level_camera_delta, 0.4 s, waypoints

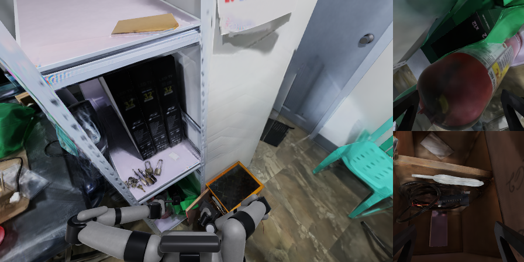R 88 1224 379, 39 79 48, -78 0 63, 84. L -213 1056 392, -2 82 58, -3 57 -82, 89. Camera 1579, -1 76 64, 100 2 0

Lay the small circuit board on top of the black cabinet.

R505506507505498497504
